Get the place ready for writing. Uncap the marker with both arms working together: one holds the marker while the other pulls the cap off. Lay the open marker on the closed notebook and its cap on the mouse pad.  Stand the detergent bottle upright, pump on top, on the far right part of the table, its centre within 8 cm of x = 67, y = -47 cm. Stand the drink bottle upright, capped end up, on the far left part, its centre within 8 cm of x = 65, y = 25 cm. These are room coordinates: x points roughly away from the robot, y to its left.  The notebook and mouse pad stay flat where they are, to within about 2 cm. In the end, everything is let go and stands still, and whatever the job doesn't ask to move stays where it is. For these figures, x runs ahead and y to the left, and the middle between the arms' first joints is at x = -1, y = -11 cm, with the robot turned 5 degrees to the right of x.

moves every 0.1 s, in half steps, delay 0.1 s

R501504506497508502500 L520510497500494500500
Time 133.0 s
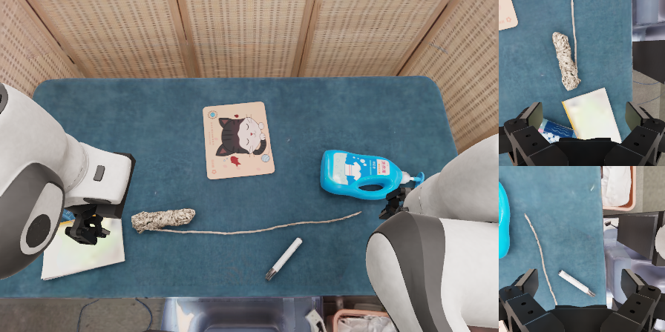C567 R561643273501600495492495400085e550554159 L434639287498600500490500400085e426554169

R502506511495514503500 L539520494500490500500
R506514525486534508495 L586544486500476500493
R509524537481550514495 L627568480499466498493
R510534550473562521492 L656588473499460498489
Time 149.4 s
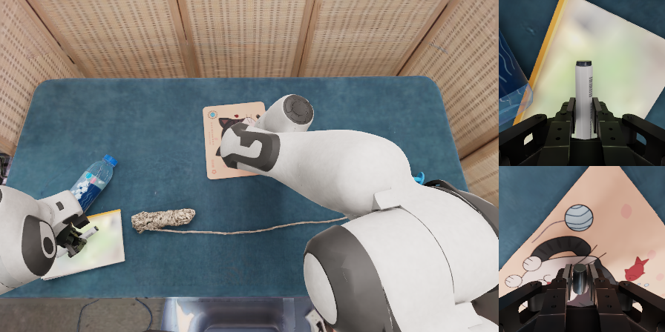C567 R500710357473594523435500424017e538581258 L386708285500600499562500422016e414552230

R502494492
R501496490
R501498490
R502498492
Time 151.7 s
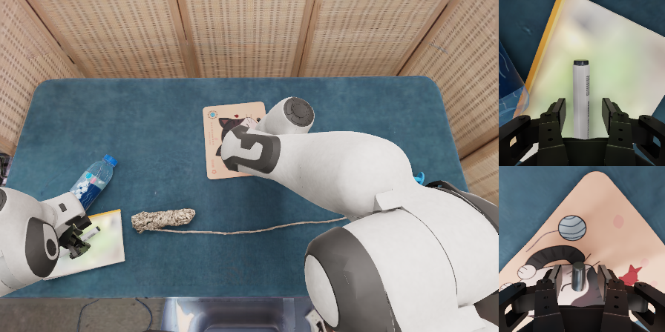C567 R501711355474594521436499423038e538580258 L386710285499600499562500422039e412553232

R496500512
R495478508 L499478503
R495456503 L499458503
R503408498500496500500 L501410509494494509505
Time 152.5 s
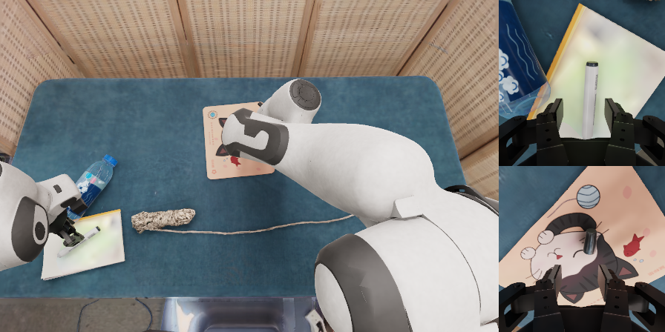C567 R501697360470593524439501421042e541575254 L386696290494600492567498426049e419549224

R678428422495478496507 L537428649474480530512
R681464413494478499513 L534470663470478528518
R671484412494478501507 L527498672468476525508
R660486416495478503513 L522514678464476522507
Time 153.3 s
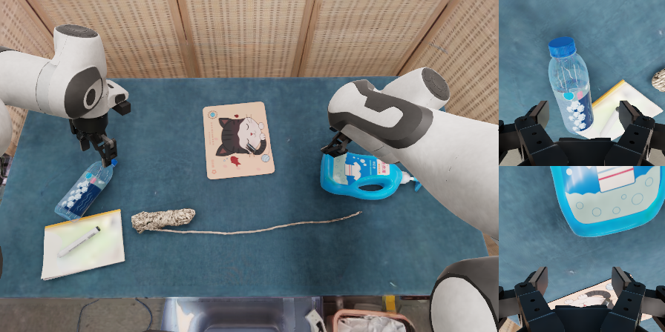C567 R556686348468593516460502408069e562563242 L400682336476590464581498442072e418565254

R651472429498480504500 L493540587478484518500
R652472433498480504500 L484536550485490517500
R652472438498478504500 L481524526486492516500
R653474442495478503500 L481502512491496513500
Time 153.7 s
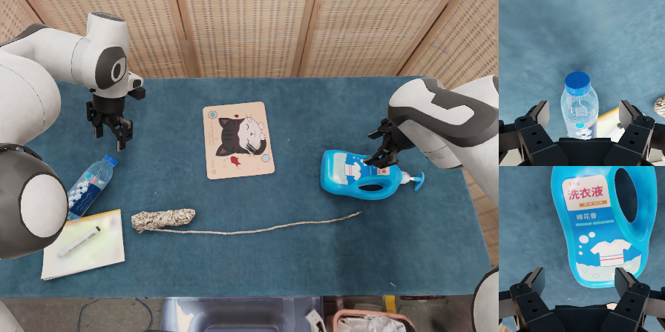C567 R582684341466593513470502405072e569562239 L402691348474585453585497448072e418582271

R655478446494478501500 L483482506495498510500
R643494453494480501500 L485470502497500511500
R628512460494480501500 L486464500497500511500
R592538470494482501500 L486466497497500511500
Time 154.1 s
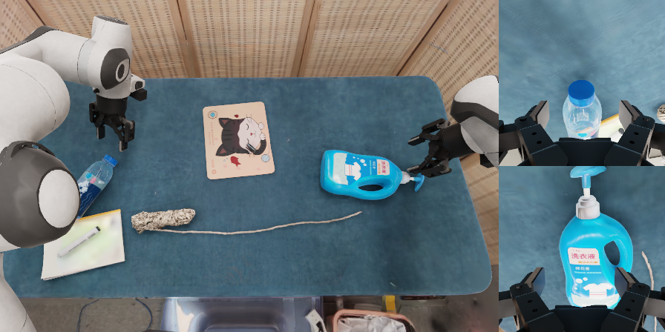C567 R607680334464593510480503402072e577564237 L401694350474584451586497449072e418587274

R563558477491484501500 L486468497496500509500
R528558485491488501500 L491474496498500508500
R507548489491490501500 L493480497
R498526489493494500500 L498488497
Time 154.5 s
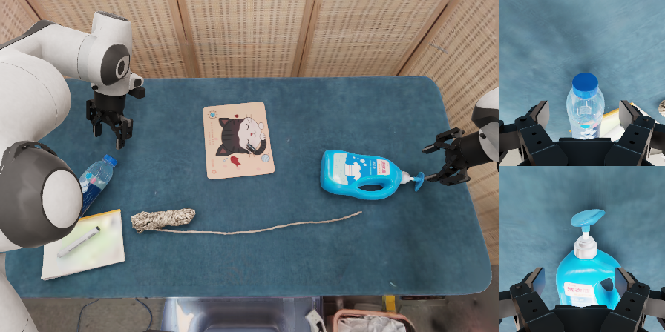C567 R617688331462592508486503401072e583569241 L400691350471582450586499449072e419587274

R498506489493496497500 L500494496
R498494489493496497500 L500500496
R498490489495498496500 L500502496
R496490490493498497500 L500504496
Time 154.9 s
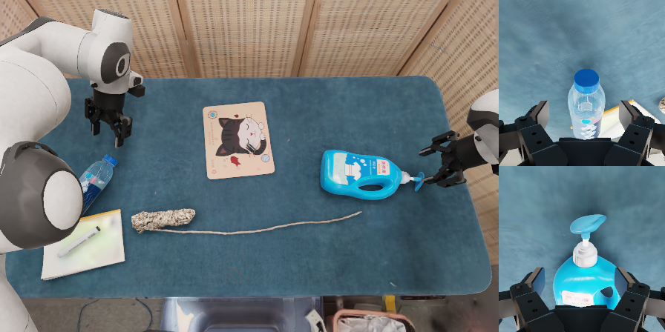C567 R618691331462592507487502401072e584571242 L399690350470582450586500449072e420586274

R495492489494498499500 L500504496
R494492487 L500504496
R497492488
R498492489
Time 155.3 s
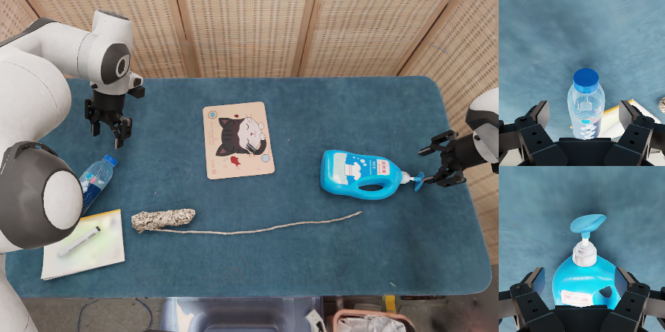C567 R617691331462592505489501401072e584571243 L399690349470581450586500449072e420586274

R499492491
R499492494
R498492497
R498496497
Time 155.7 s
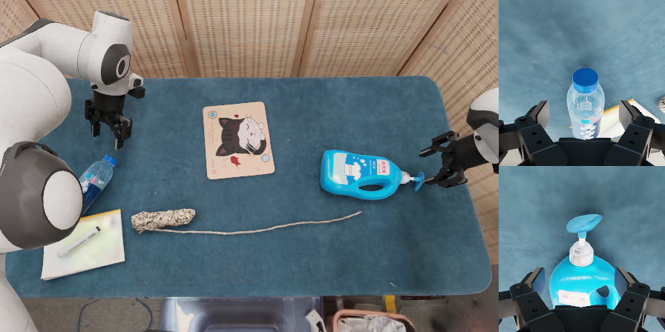C567 R617691330462592504489500401072e584571243 L399690349470581450586500449072e420586274

hold
R498502497
R498502497
R498502497
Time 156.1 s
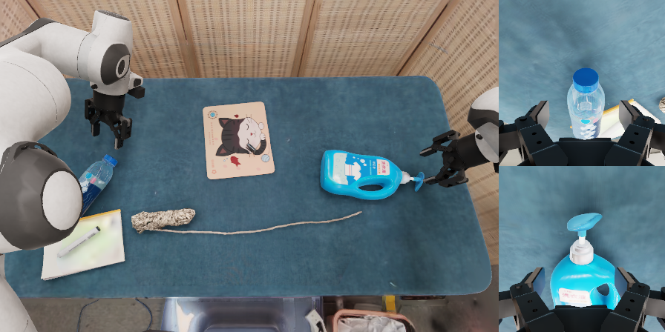C567 R617690330462592504488500401072e583570242 L399690349470582450586500449072e420586273

hold
hold
hold
hold
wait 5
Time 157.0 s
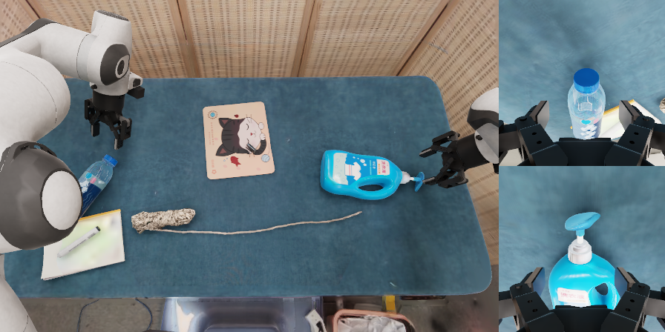C567 R617690330462592504488499401072e583570242 L399690349470582450586500449072e420586273

R497518502 L500514496
R494532501 L498528489
R485564502 L492558476
R475592506502502499500 L485582465500502500500
R471604511 L480588461
R469606515 L477582460
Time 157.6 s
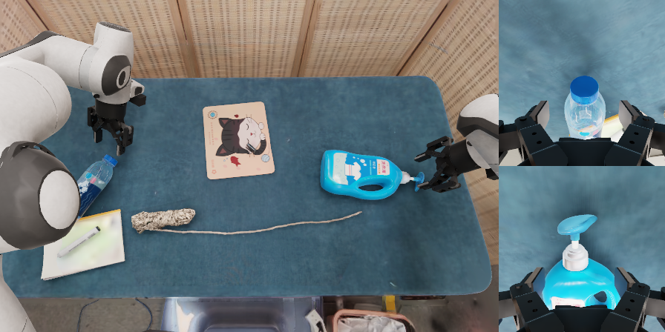C567 R615696328464593503488499401072e583571243 L399698346471582451586500449072e419586273

R475584520 L479562471
R483562522503502505500 L483544480
R492536524506502506488 L489524493499500503487
R496520524506502506488 L491512501499500503487
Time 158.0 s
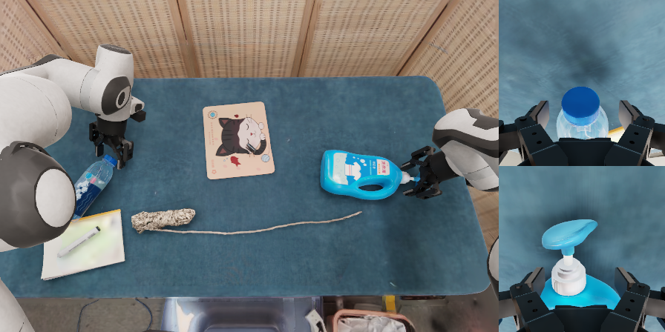C567 R611707327465594501489497401071e584575247 L396707341471582451586499448072e417586273

R497512525506502506489 L493508504499500503488
R497512525506502506500 L493506507
R497512525506502506500 L493506507
R497512525506502506500 L493506507
R499512524506502506500 L494506506
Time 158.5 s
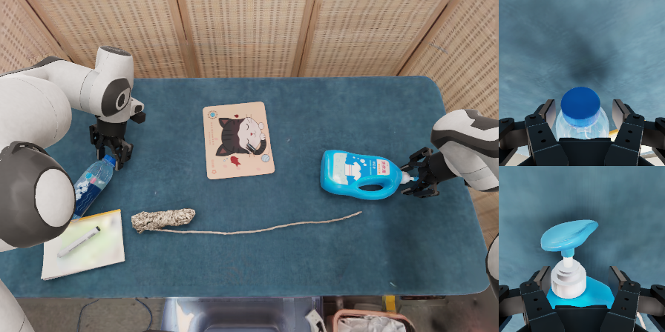C567 R611708328465594502488497401060e584575247 L396707340471582451586499448059e417586273

R500512519505500504500 L497506507
R503512512 L497506507
R503508505 L500506507
L501504506
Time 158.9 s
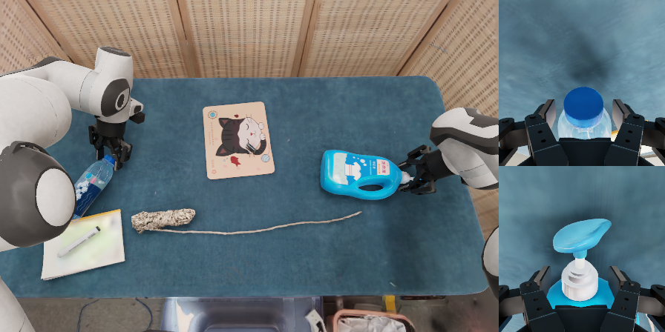C567 R611710330463593504488499401060e584577249 L395707341470582451586500448059e417587274

R502496499 L502502503
R501492497
R499492498
R498494497500500500460 L499496498500500500460
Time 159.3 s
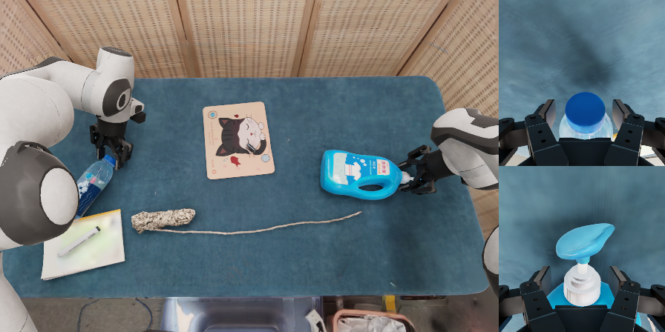C567 R611710331463593504488500401060e585578249 L395708341470582451586500448059e417588274

R497494495500500500460 L499496498500500500460
R497494495500500500460 L498496497500500500460
R497494495500500500460 L501496497500500500460
R495496496500500500466 L501496497499500498464
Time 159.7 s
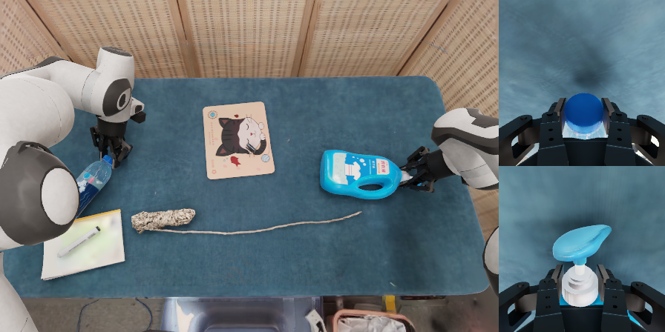C567 R612710331463593504488500401034e585578249 L395708342470582451586500448036e417588274

R495496496500500500466 L501496497499500498464
R495496496500500500466 L501496497499500498464
R495496496 L501496497
R495496496 L501496497
R495496496 L501498497
R495496496 L501498497
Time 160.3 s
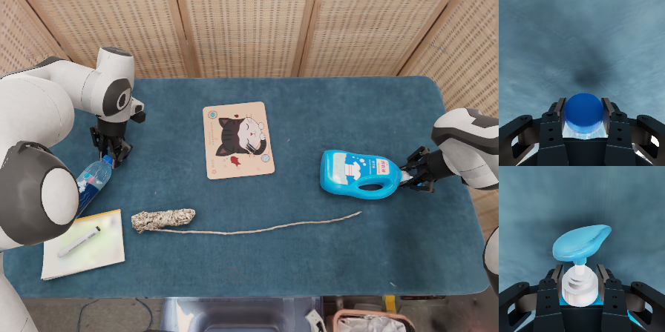C567 R612710331463593505488500401034e585578249 L395708342470582451586500448036e417588274

R495480496500500496490 L501482497
R496466498499500491490 L501468497503500498490
R493428500496500479490 L502430499515500490490
R490392499493500467490 L502396496526500481490
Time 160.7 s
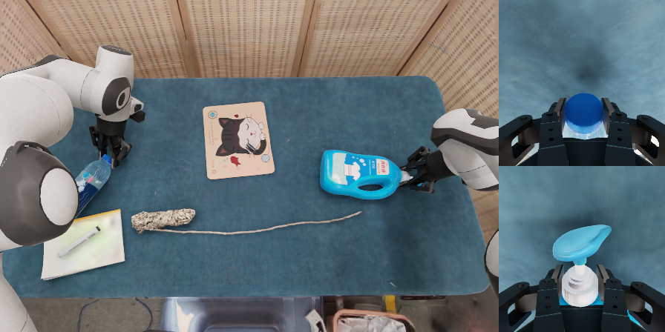C567 R611709330464593505488501401034e584576248 L395706342470582451586501448036e417586273

R485354498491502451490 L506362494540500473490
R478324499490502443490 L509338487550500464490
R470310497490504435490 L513332487559500458490
R468306499493504432490 L516336488565500457490
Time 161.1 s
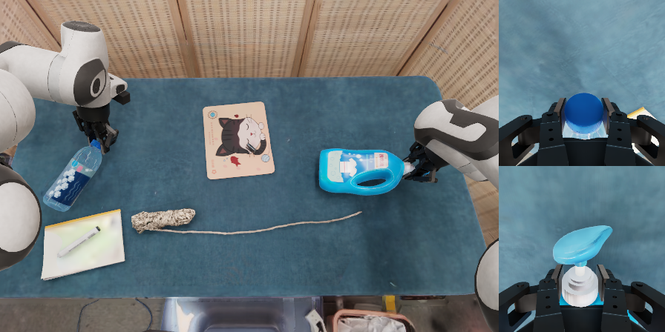C567 R608693332486599501490499401034e573566242 L394687346479592468585501448036e416572261

R470318497494504426490 L519360493568500458490
R472330496493506422490 L520386502571500458490
R480342503492506420490 L521414511571500458490
R489348516494506419490 L519430519569498459490
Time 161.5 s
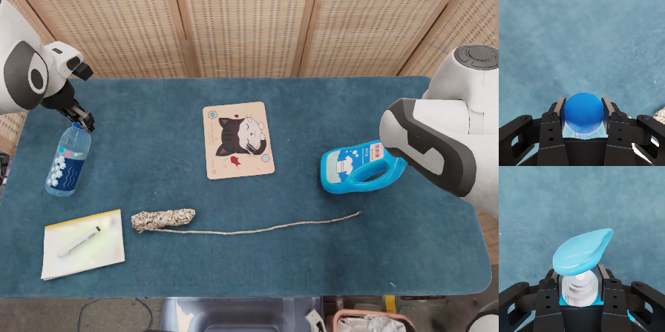C567 R599669331523597496490498400034e560556231 L396664349502600503585500448036e417556240

R497352540497504417490 L516448525567498460490
R501350566498504414490 L514456529565496464490
R495372605502504428490 L509468530563496468490
R483398638504504443490 L506476529559496470490
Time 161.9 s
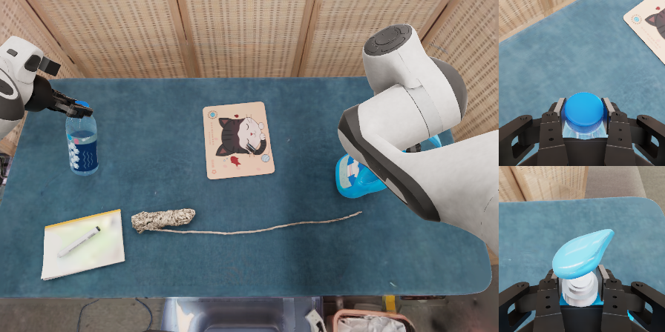C567 R593654331557582490490495401034e553554229 L399654354525589537585498447036e419551230

R473434668506504461490 L504488526556496472490
R470460682508506471490 L500494523551494473490
R474480674507506477490 L499512524543494478490
R478490660506508480490 L498528527535496480490
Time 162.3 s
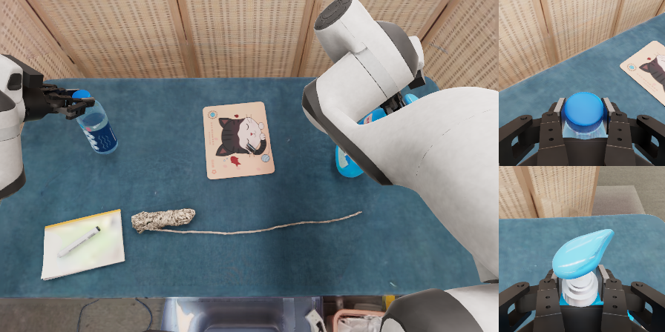C567 R585648348567574491491496400034e547561240 L401651359539569561585500447036e418551230

R485496627505508482490 L498550527522496486490
R489498603506508487490 L498566527511496491490
R496490573504506488490 L496560524506496494490
R504480552505506490490 L495546522502496496490
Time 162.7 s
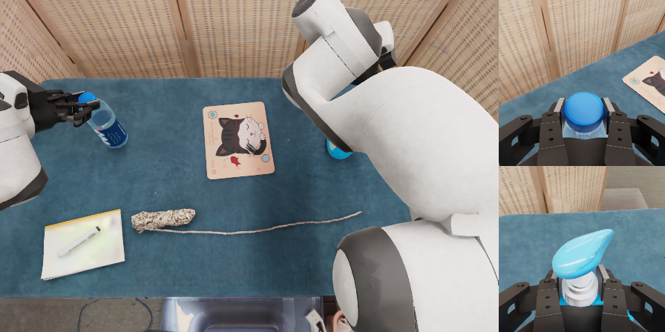C567 R580655363570571491490497401034e544574254 L402657361543559568585500447036e415553233

R509466537505506490490 L491526520503496498490
R509464530506504491490 L490512518503494498490
R510464527505504490490 L491504515504494500490
R511464526505504490490 L491504513504494500490
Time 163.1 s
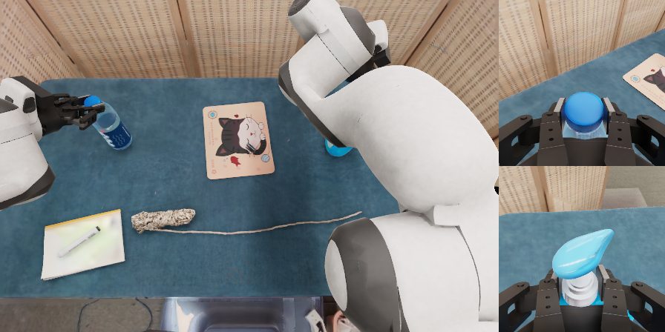C567 R580656365570571491489497401034e544577256 L402661362544559568584499446036e413554236

R511464526505504490490 L490504511503494501490
R511464526505504490490 L490506511
R510464527506504491490 L491508508
R510464527506502491490 L493508507
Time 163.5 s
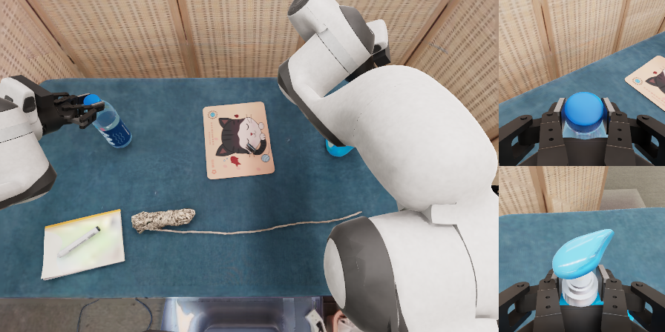C567 R580656365570570489488497401034e543578257 L402661363543558570585500448036e413555237

R507466526507500493490 L495506503
R506468520506500494490 L497504502
R503474512504498495490
R503484505
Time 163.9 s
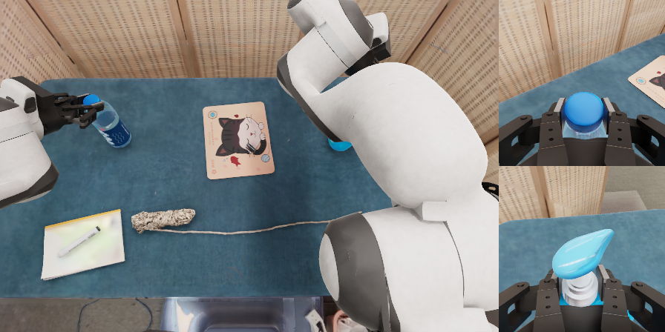C567 R581653368572569490487499401034e543580259 L401662363542558570586500449036e412555237

R504494500
R504502495
R504504495
R502504496
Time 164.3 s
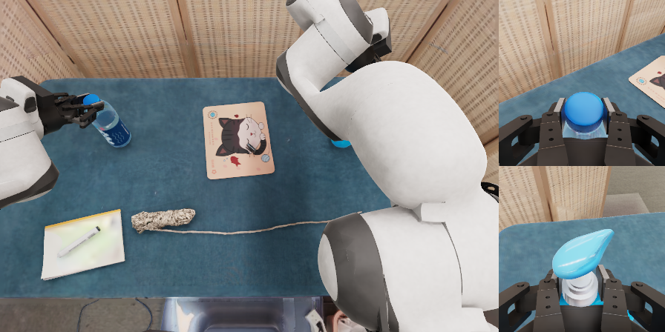C567 R581651369573568491487500401034e543580259 L401662364542558570586500449036e412555238

R501504494
R501502497
hold
hold
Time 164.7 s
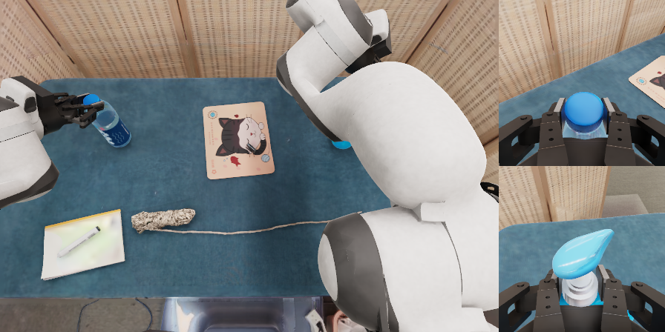C567 R581652369573568490487500401034e543580259 L401662364542558570586500449036e412555238

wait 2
R500506500499500491490 L502508499
R500514500498500478490 L502518499
R499526498498500475490 L502526499
R497536499498502475490 L501536497
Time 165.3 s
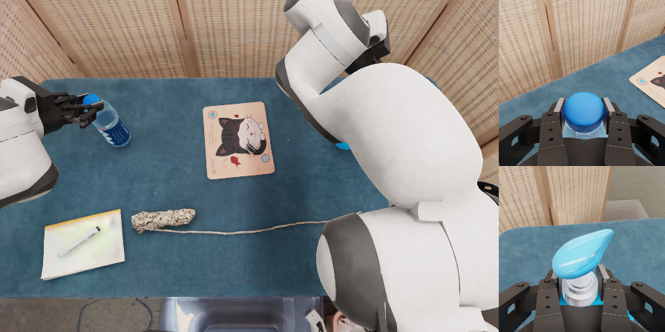C567 R582652369576564491489499401034e542580259 L401662364541557571586501449036e412555238

R497536499498504482490 L502536499
R500526500500504488490 L502532499
R503512501500504493490 L502522499
R504512500502506496490 L501512502
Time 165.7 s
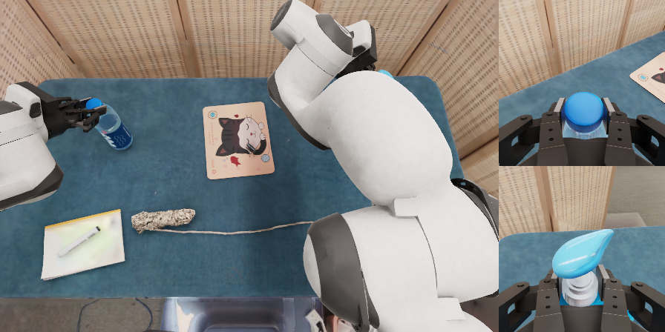C567 R581655368581558491490499401034e539583260 L401666363542558570586501449036e411556239

R507512500502506496539 L501508502499500498536
R504512500502506496539 L499506503500500500536
R504512500501504497539 L499506503500500500536
R500518500500504500529 L499506503500500500529
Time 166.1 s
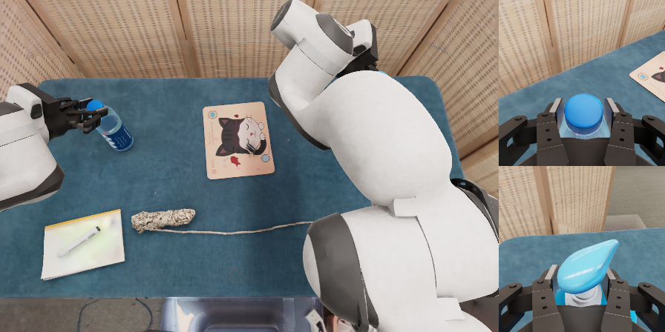C567 R582654369582556491489500401049e539583260 L401666363542558570586500449050e411557240

R494530499498502501517 L499506503499500498516
R493532497498502501505 L499504503
R493530497
R494520499
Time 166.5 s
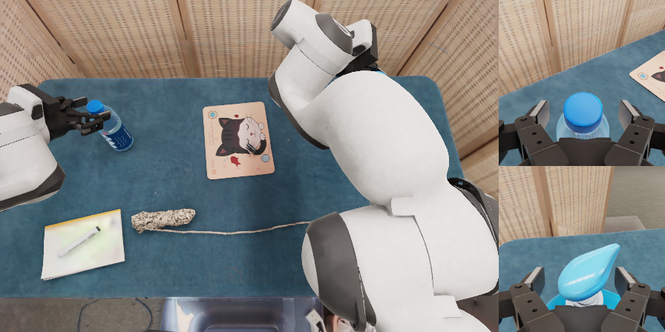C567 R582655368583556490488500401072e539584261 L401667363542558570586500449072e410557240

R496508500
hold
R498496501
hold
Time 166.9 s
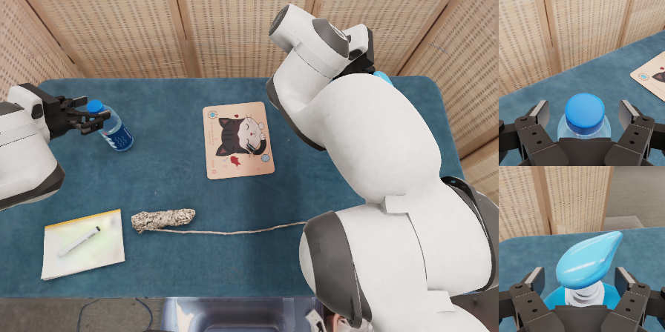C567 R582657369583555490488500401072e539585261 L401667364542557570586500449072e410557240

hold
R485492498499502503509 L493488485500500500509
R468480499499502503509 L485478472500500500509
R438460503499500503512 L470456445500502500513
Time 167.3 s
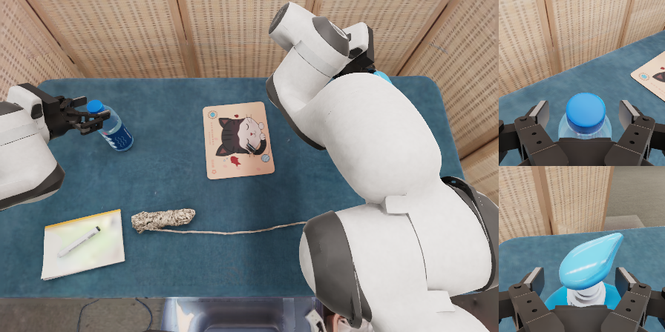C567 R581656369583556490488501401077e538585261 L400667363541558571586500449076e410557240

R411444509 L462434420500502500505
R407442509 L462426406
R412448510 L468426400
R438466510495498503500 L483442412
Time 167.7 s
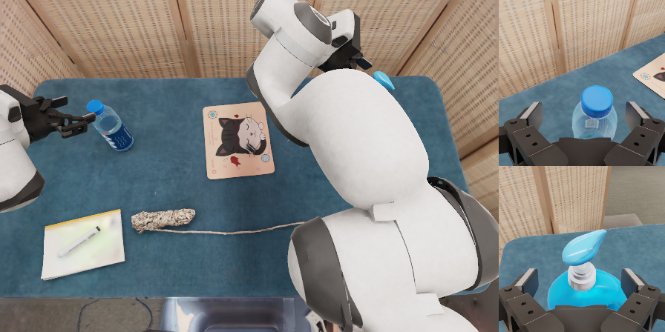C567 R570648369582556490487502401085e535585261 L393661358541556572587501450085e412554235

R462482512495498503500 L497460427496504500500
R486498511494498501500 L508480445494504499500
R498506508494500501500 L512492459494506499500
R501508506494500501500 L513500468494506499500
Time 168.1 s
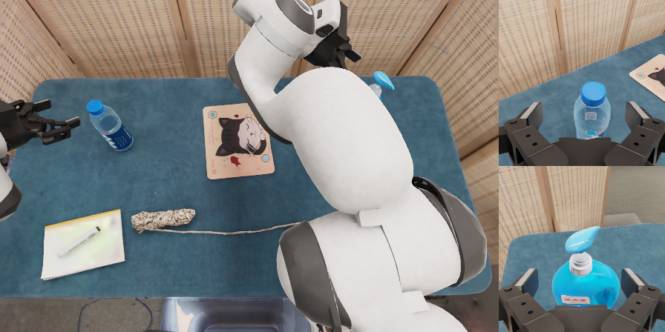C567 R563643370582556491487502401085e532587261 L390654351540556572587501450085e415551228

R502506503 L509500473494504499500
R502504503 L507498474496504500500
R502502503495498503500 L507498474496504500500
R502502503 L507496477
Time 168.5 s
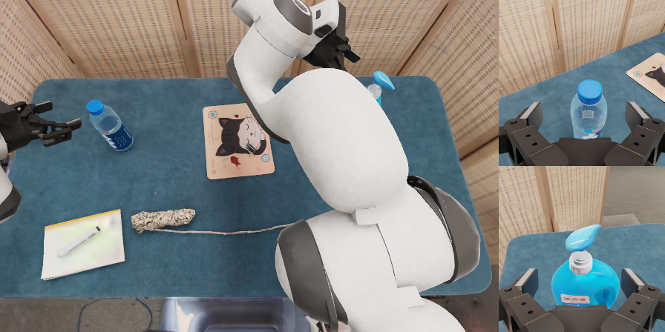C567 R563644370582556490487501401085e532588262 L391655350541557571586501449085e416550227

R502502503 L505494482
L504494488
L504496495
hold
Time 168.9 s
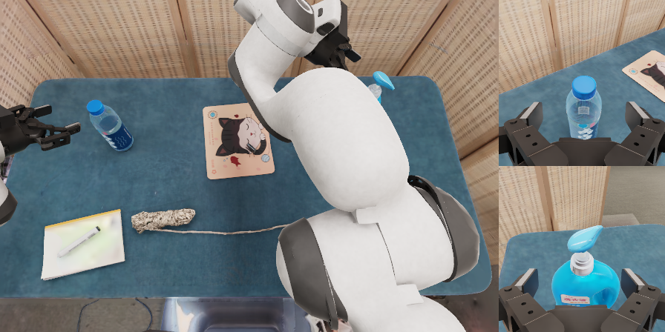C567 R563644371582556489487500401085e532589262 L391654347542557570586500449085e417550225

L502502503
L500502504
L500504504
L498504504
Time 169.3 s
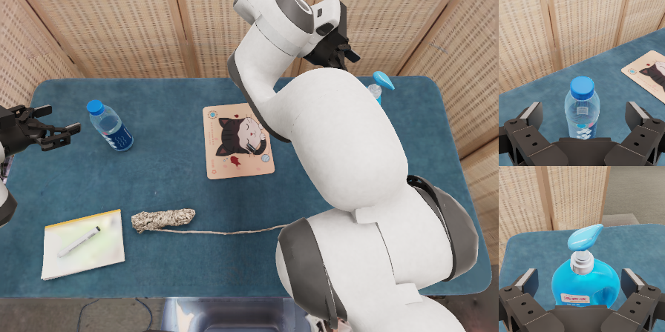C567 R563644371582557489488499401085e532589262 L392654347542557570586500448085e417550225

L498504504
L498504504
L498504504
L498504504
L498504504
L498504504
L498504504
L498502504
L498502504
L498500504
L496498505
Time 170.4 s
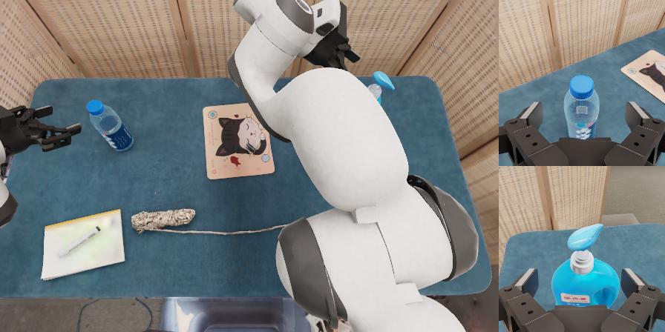C567 R563644371582557489488499401085e532589262 L392654347542558570586500448085e417550225

L496498505
L498498504
hold
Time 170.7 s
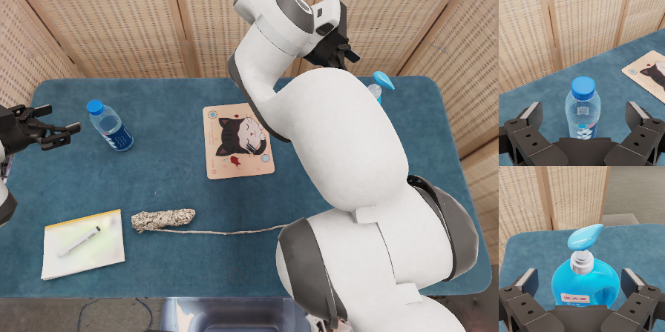C567 R563644371582557489488499401085e532589262 L391654348542557570586500448085e417550225

done
